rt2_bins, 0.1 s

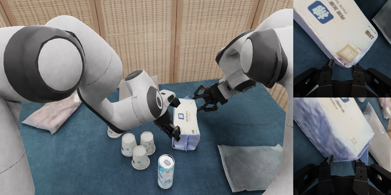R 627 -230 70, 15 71 -69, 64 46 62, 38. L 448 -96 77, -9 -43 -90, -76 -55 34, 32. Camera -90 30 771, 75 -3 -66, -7 -100 -3

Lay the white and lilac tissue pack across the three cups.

0 127 128 132 128 128 128 142 128 128 132 128 128 128 158
